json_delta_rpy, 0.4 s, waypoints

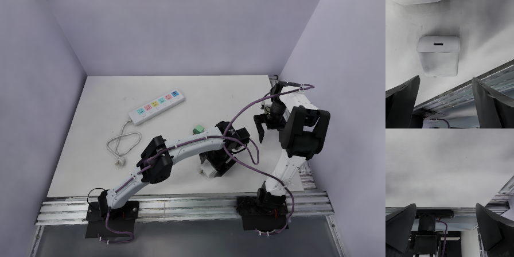R 273 -380 78, -22 -1 -98, 2 -100 0, 87. L 153 -98 57, -2 4 -100, -76 -65 -1, 77. Camera -123 -1 857, 51 -3 -86, -3 -100 2

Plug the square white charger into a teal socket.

{"left": {"position": {"x": 10.3, "y": 1.1, "z": -21.7}, "rotation": {"roll": -1.1, "pitch": -0.4, "yaw": 0.7}, "grip": 0.88}}
